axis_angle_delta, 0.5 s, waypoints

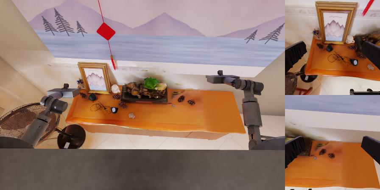R 703 -534 563, 72 -3 -69, 0 -100 4, 96. L 624 526 506, 73 -1 -69, -1 -100 1, 96. Base. Camera 64 0 1369, 51 0 -86, 1 -100 0

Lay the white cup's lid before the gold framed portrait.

base: 1.3 0.4 -3.0
